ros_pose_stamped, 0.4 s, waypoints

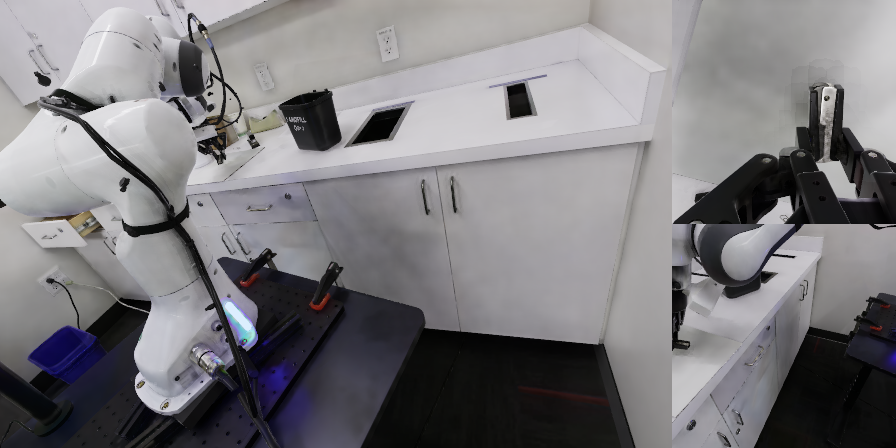R 565 643 45, 26 22 -94, -60 80 2, 26. Camera -150 -498 356, 62 59 -51, 52 -80 -29
pose: {position: {x: 0.5649, y: 0.6433, z: 0.0454}, orientation: {x: -0.313, y: 0.934, z: 0.062, w: 0.161}}
gripper: {position: 0.0262}

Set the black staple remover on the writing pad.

pose: {position: {x: 0.5750, y: 0.6506, z: 0.0233}, orientation: {x: -0.313, y: 0.934, z: 0.056, w: 0.162}}
gripper: {position: 0.0000}
